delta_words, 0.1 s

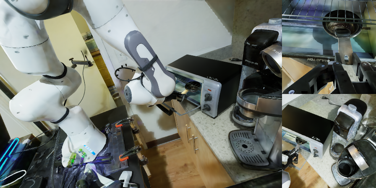R 97 466 612, 68 55 48, 57 1 -82, 24. Camera 588, -16 54 83, 96 28 0

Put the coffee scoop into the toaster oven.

R right 35 down 17 away 21 ccw 1 close 24
